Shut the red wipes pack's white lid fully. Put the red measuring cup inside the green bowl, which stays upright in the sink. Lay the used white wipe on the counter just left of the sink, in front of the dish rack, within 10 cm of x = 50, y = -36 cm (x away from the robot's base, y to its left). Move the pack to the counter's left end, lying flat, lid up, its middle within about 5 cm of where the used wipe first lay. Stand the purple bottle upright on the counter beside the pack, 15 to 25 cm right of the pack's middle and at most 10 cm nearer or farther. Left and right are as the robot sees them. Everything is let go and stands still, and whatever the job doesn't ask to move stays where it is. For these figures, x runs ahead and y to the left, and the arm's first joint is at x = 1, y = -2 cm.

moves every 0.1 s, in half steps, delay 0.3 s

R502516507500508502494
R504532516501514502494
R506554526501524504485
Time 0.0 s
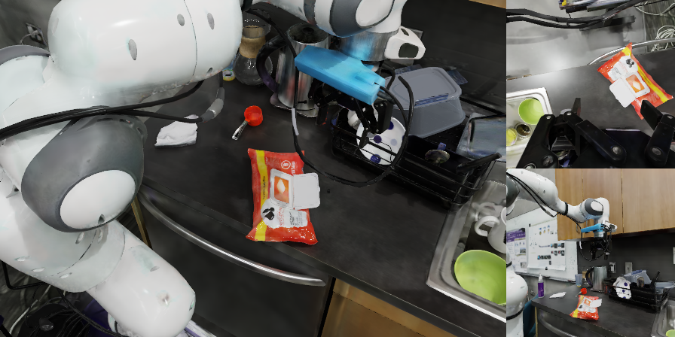C548 R538641394491599488426502567089e450575327

R510572535503532505491
R513584540502538507483
R515586541502540507491
R515586541502540509483
R515584539502540509490
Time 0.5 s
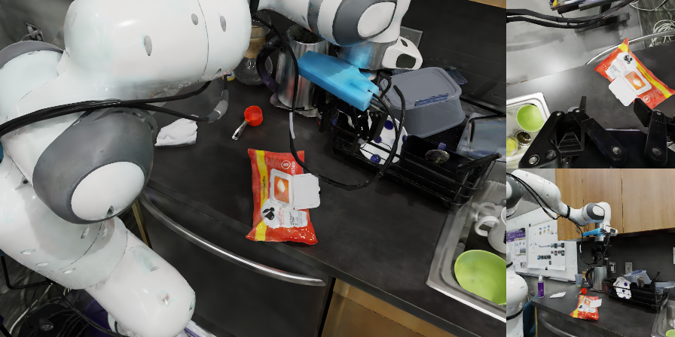C548 R539648397488599489433500574073e453575330

R515582539500540508483
R515582539500542506490
R515582539500542508482
R513582538500540508491
R513580538498540508483
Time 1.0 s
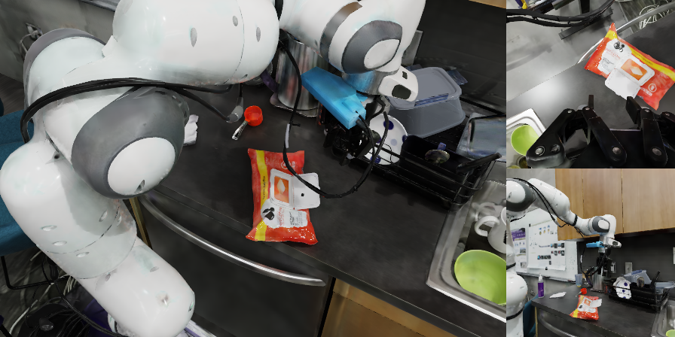C548 R540664404481598492452498588049e459575338

R515582539498540508491
R515580541498540510482
R515578539496540509490
R516556529496530507493
R518546527497526505491
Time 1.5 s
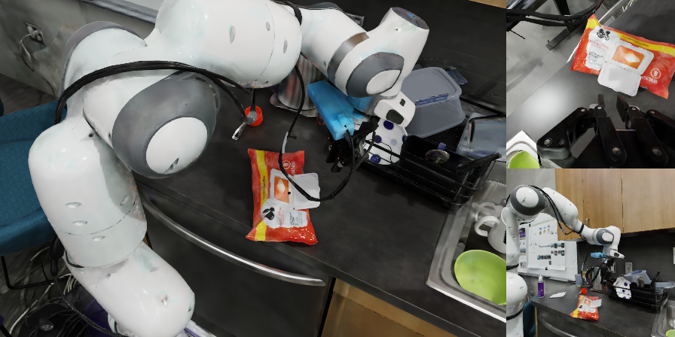C548 R542679411474596496473497596025e466578346

R518536527499524504491
R518532527499524504492
R517530523499522504500
R516520518500516502500
R515518516500514502494
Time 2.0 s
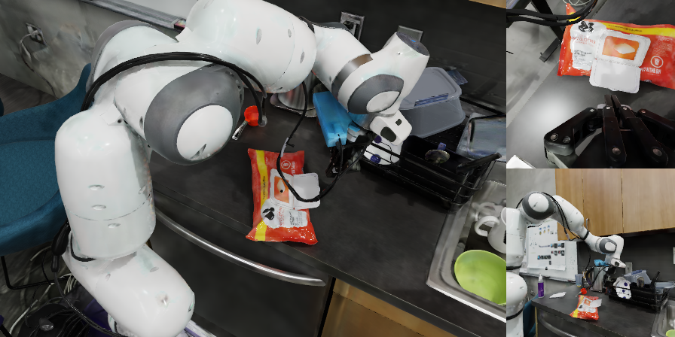C548 R542690416469595498489499599006e472580352

R515514514500514502494
R513514516500514502495
R513516514500514502500
R513516516500514502500
R513516514500512502500
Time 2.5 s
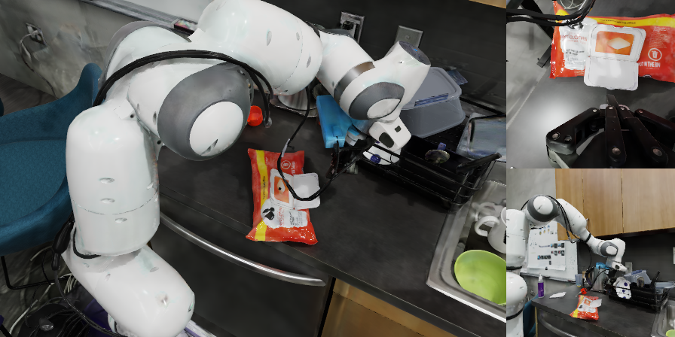C548 R543695418467594499497500600001e475582355

R514510512500510502500
R512506509500508500500
R513500507500506500500
R511498507
R511498507
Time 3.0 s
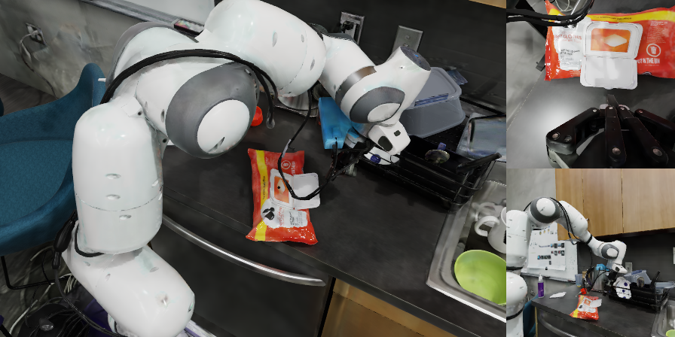C548 R543698419466594500501501600001e476583357

R509498506
R507500504
R505500503
hold
hold
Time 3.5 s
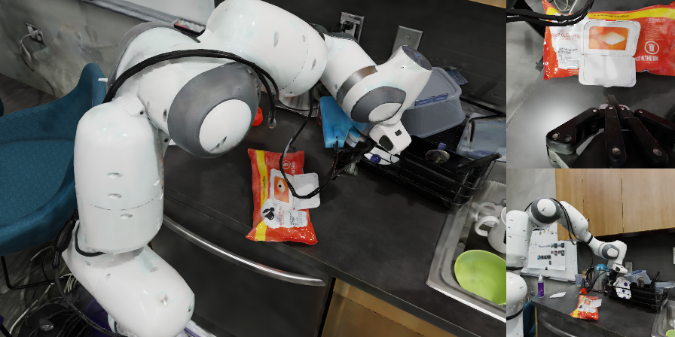C548 R544698420466594500503500600001e477584358

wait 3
R498522500
R498544500
R498572500
R498592500
R486592499
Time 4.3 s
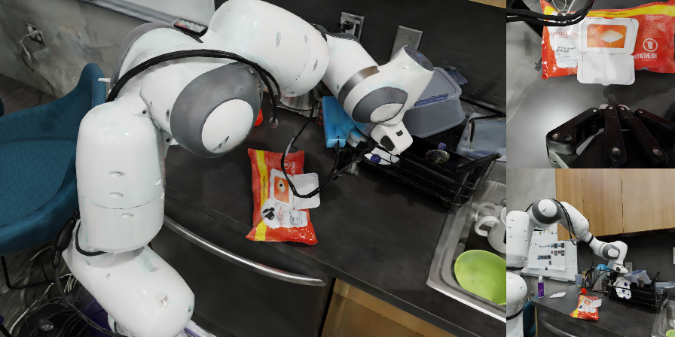C548 R545698421466594501504501600001e478584359

R474582498
R463562501504494499500
R454546501504494499500
R452514501505494497500
R451488500505494497500
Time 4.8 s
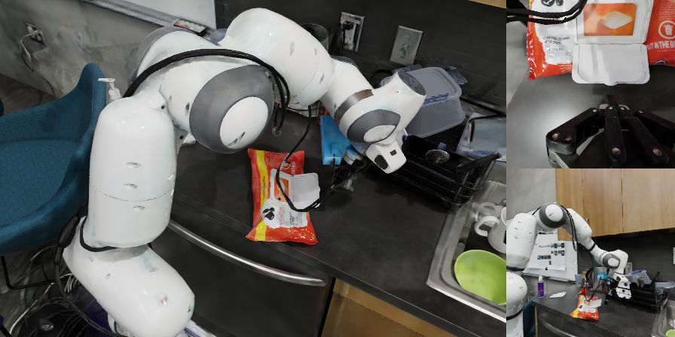C548 R544713420465594500507502600001e482588363

R452460501505494497500
R451436498505496497500
R441424496
R428418490
R408426488
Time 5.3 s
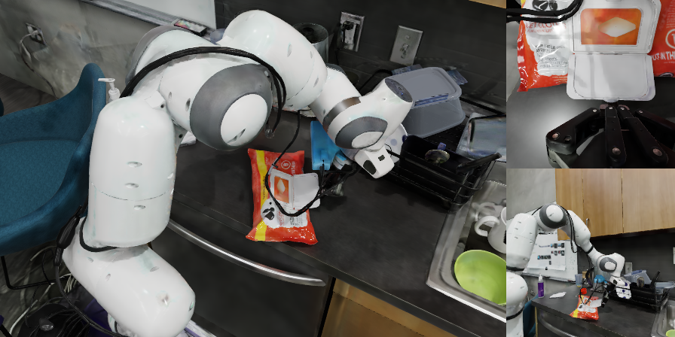C548 R539716422465594500505502600001e480587363

R401436486
R414456481
R419474478
R425488477
R429496478
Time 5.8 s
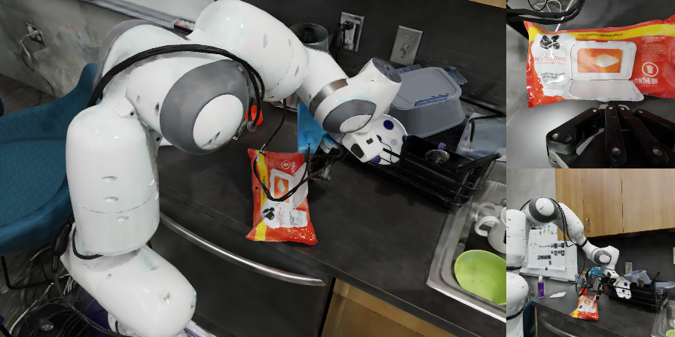C548 R530704424465594503506499600001e473582357

R443498482
R452502484499496496500
R461506484500496494500
R465508485500498494500
R466510487
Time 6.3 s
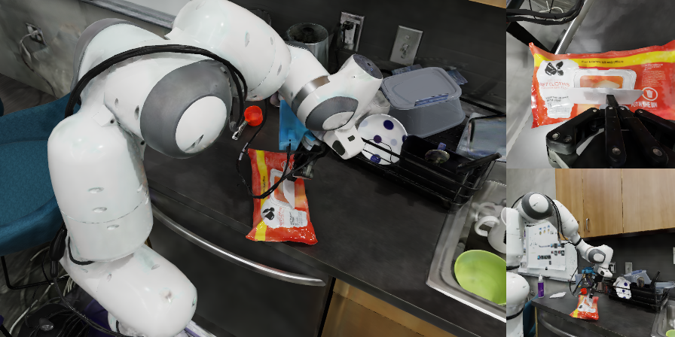C548 R521703423464593502505500600001e468579352

R470506488
R472508489
R474508489
R472510489
R472510489
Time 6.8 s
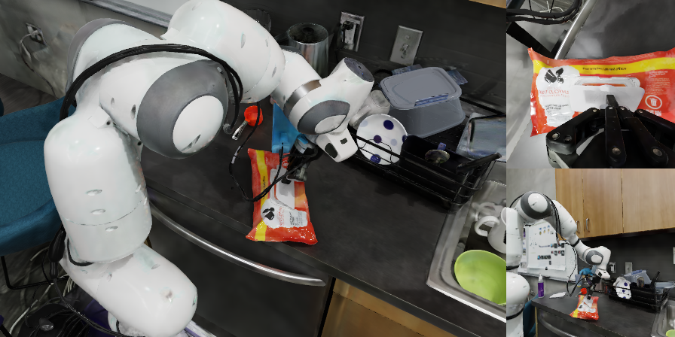C548 R518705423464593501505500600001e467579352

R472510489
R472508489
R474508489
R474506489
R478504488
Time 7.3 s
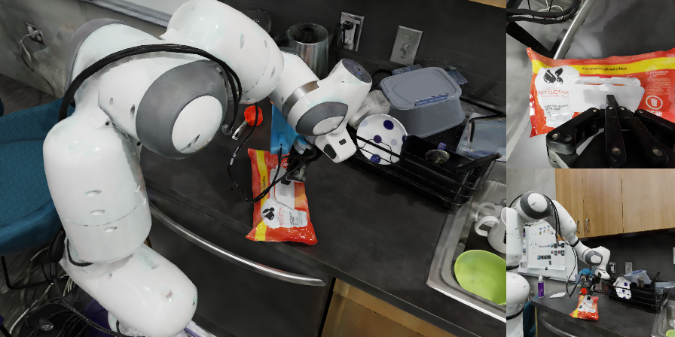C548 R518705423465594502505500600001e467579351

R486502490
R498500493
R509496498
R510496500
R512496501
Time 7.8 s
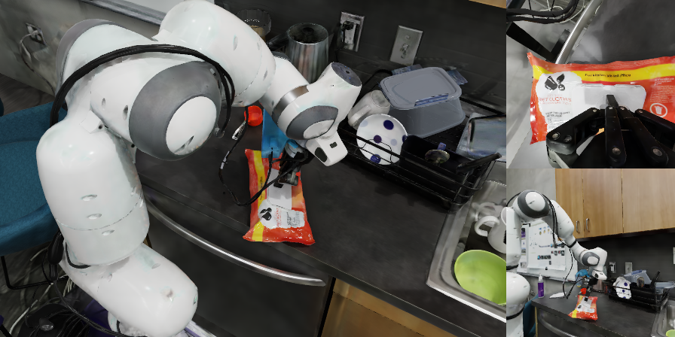C548 R513707422465594501504500600001e465578350

R512496503
R512496503
R510496502
R510496502
R510496502
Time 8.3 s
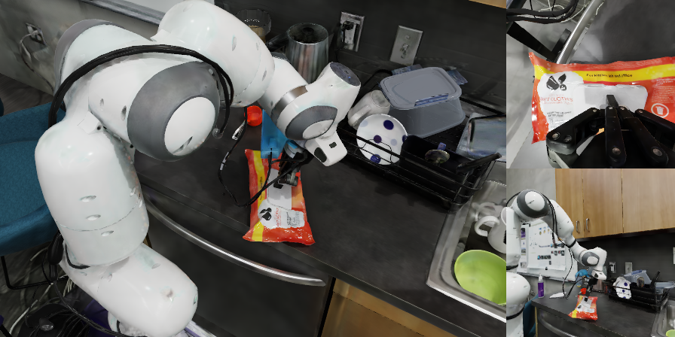C548 R513707421466594501504500600001e465578350

R508496502
R506498501
hold
hold
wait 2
R498480501503492497500
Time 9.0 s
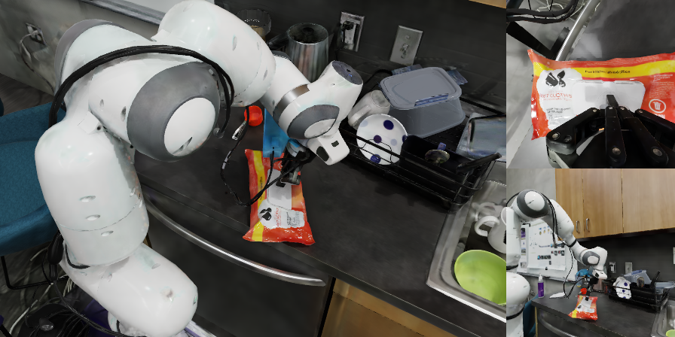C548 R514706422467594502505500600001e465578349

R500458502508486494500
R492442523514478487514
R484432541519470482500
R474446564519468480509
R470466579518468478500
R470486587518468478504
R471500590516468477506
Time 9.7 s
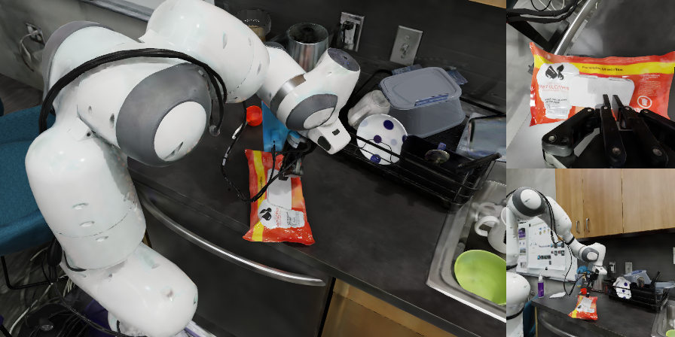C548 R515699425472596504496495600013e462577347

R475506593515468479511
R479510594514468479505
R482512597513468481512
R484512599511470480506
R483512601511470480512
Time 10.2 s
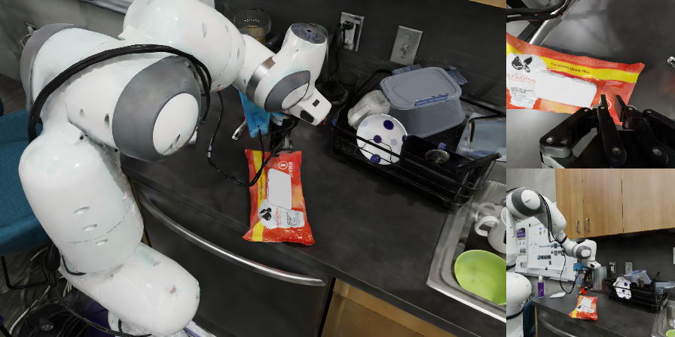C548 R510695440485598509478488597022e459576347

R483512603510470478508
R481512602510470478512
R480512604509470480507
R478512604509472480511
R480512604507474479507
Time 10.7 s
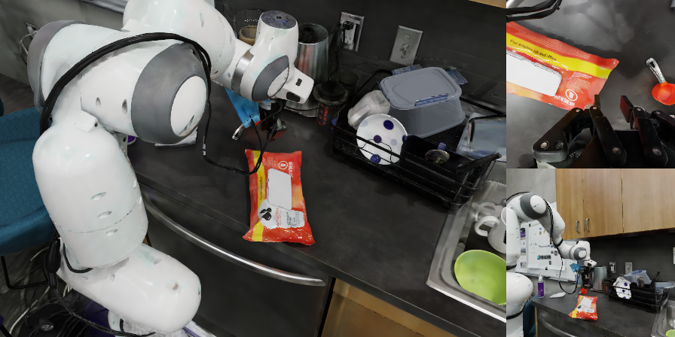C548 R507695456497599514461486591037e460578353

R478514606507474479511
R478514606507474479506
R475514607505476479511
R476514603505476479506
R480514582504482484506
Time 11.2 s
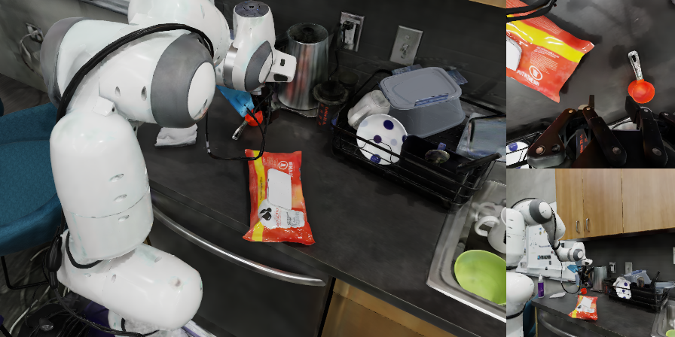C548 R504695473508598519443489582053e461581361

R482514574505486489508
R486512565505486489506
R487510561503488488505
R486510554502488490500
R487512544501492494500
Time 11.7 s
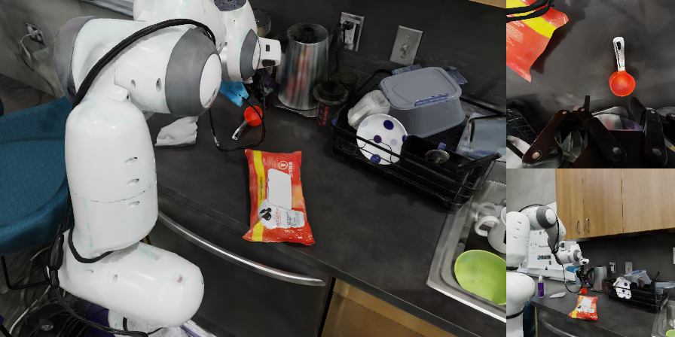C548 R502695487517596522432495574066e462584369

R489512536501494494500
R492512533501494494500
R490510533501494494500
R488510532501494494500
R488512532501494494500
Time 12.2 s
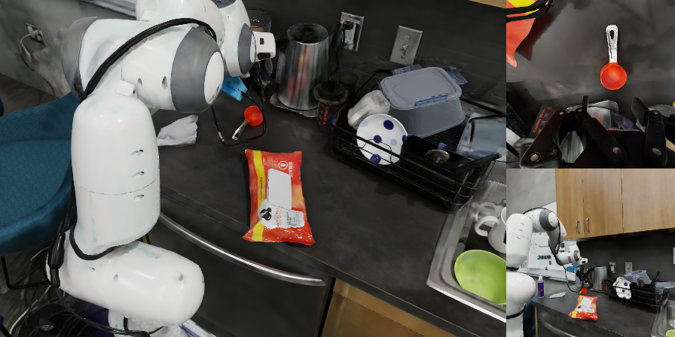C548 R500695493521595524428498570068e462586373

R488512530501494496500
R490512524
R493512519
R495512513
R493512511
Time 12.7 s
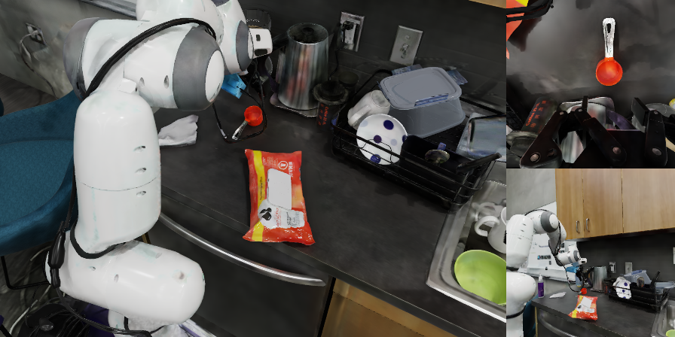C548 R500695497523594525426500567068e462588375

R491510510
R491510510
R491510510
R494508507
R499504506
hold
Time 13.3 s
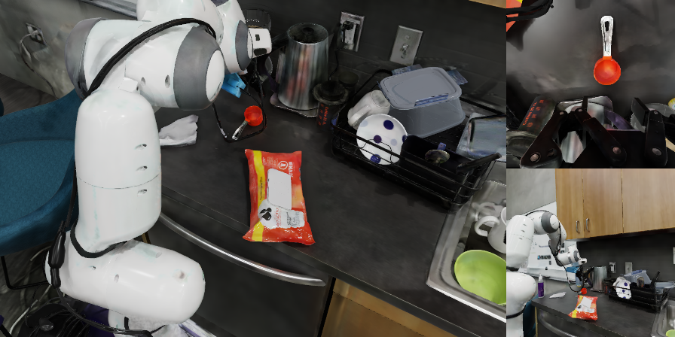C548 R499696498523594525426500567068e462588376

hold
hold
hold
hold
hold
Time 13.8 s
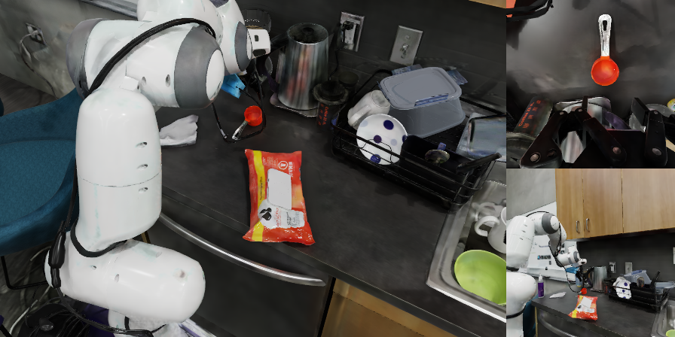C548 R499697499523594526425500567068e462589378

R499520496
R499540496
R500564494
R500584492
R500588492
R498586491
R498570493
R498556493
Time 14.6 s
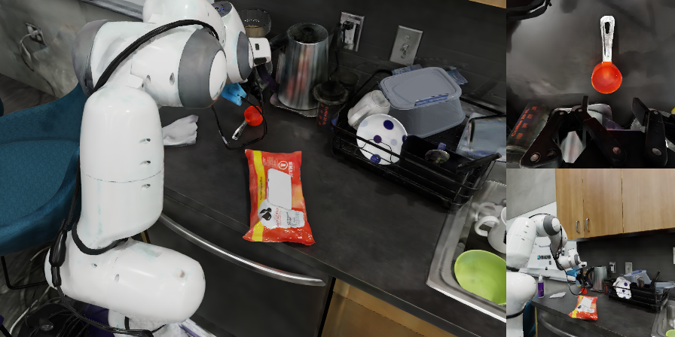C548 R499705499523594526425500566068e463591381

R497532495
R497514495
R497502495
R497498495
R498498493502504499460
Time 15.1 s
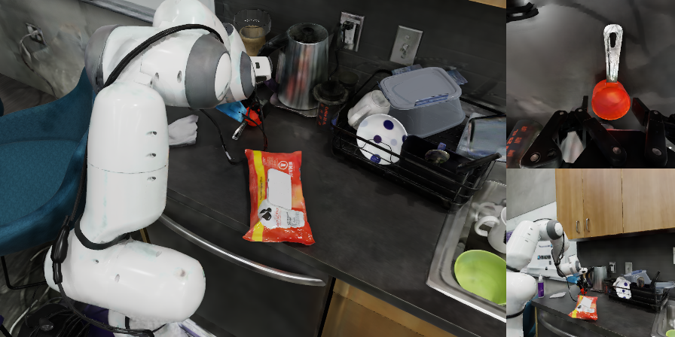C548 R499717499523594526424501565068e464596386

R500498494502502500460
R498500493500502500460
R498500491500500500460
R498500491500500500460
R498500491500500500460
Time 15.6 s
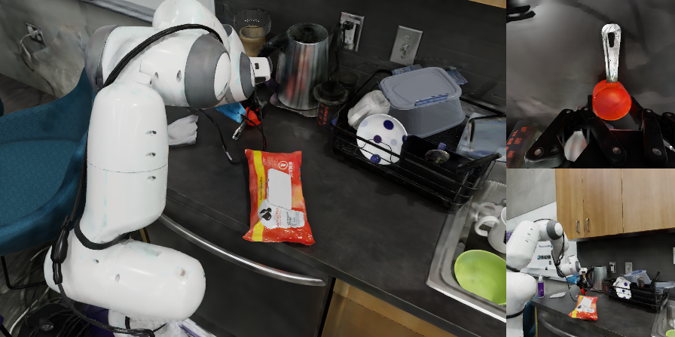C548 R499717500523594526425500566054e464596386

R498500491498500500460
R498500491
R498500493
R499500496
hold
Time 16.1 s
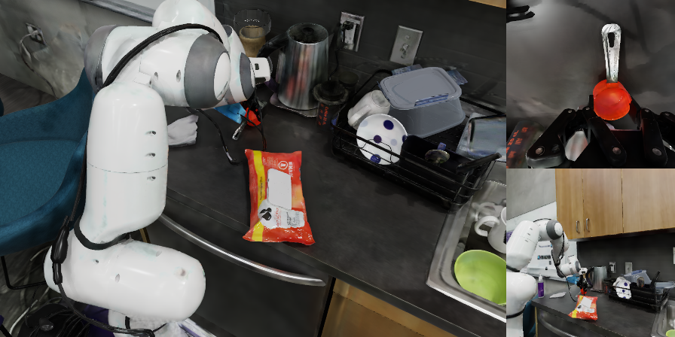C548 R499717499523594527425500566052e464596386

R500482498
R500464498
R500440500
R500420500
R498416501
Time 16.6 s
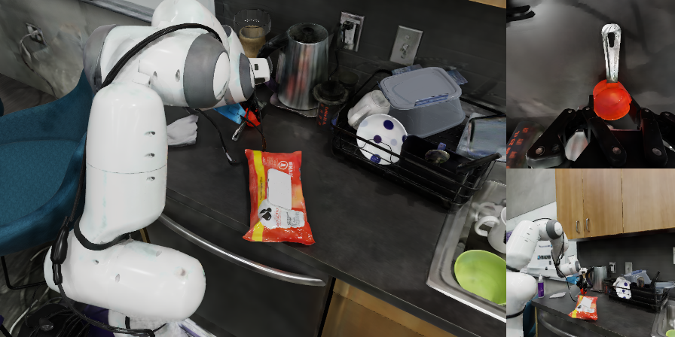C548 R499716499524594526425500566052e463595385

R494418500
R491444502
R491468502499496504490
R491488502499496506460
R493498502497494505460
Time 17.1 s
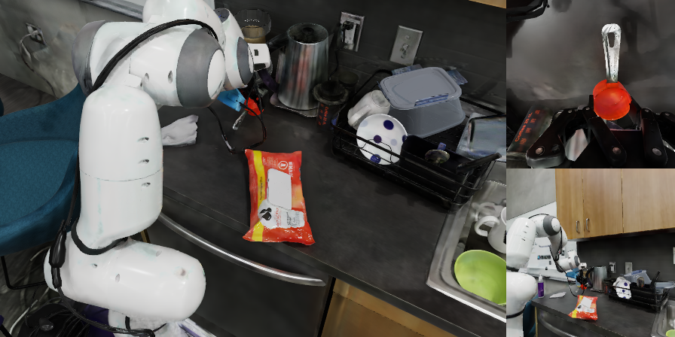C548 R500705498526593526427501568051e462591381

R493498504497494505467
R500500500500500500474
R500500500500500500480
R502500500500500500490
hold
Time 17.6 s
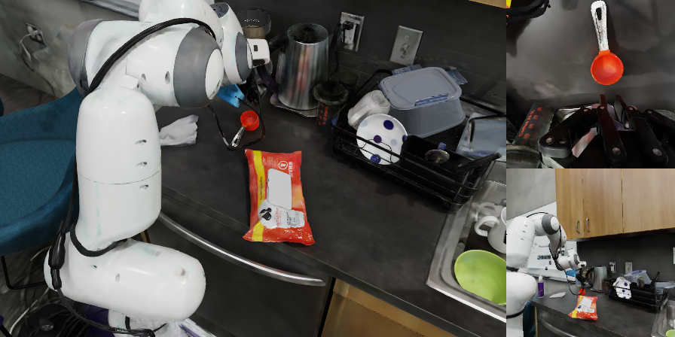C548 R499702498525593526427501568015e462590379

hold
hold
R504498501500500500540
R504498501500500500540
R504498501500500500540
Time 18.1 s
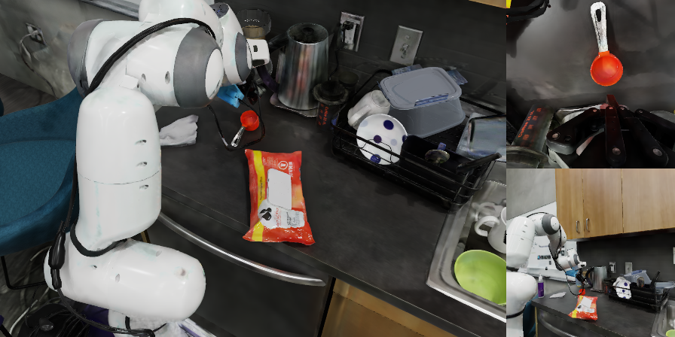C548 R499703498525593526426501568000e462590379

R502498500500500500540
R501498502500500500540
R500498502500500500540
R500498502500500498538
R500498502500500498528
